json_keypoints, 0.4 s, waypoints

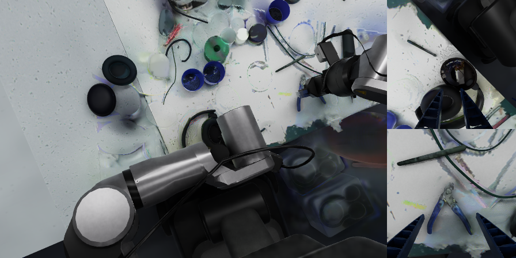R 314 -331 38, 0 0 -100, -6 -100 0, 87. L 241 -28 86, -16 -11 -98, -75 66 5, 29. Camera 357 104 843, -4 -7 -100, -34 -94 7
{"right": {"points": [313.3, -330.4, 157.6, 316.5, -277.2, 37.4, 310.5, -384.5, 37.8]}, "left": {"points": [260.2, -15.3, 204.3, 222.8, -11.8, 87.7, 260.0, -44.1, 85.2]}}

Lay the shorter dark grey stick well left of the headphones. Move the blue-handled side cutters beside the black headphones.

{"right": {"points": [313.2, -330.6, 157.6, 316.4, -277.1, 37.4, 310.5, -384.8, 37.7]}, "left": {"points": [232.2, -51.1, 171.8, 201.2, -76.6, 55.9, 249.6, -91.1, 57.2]}}
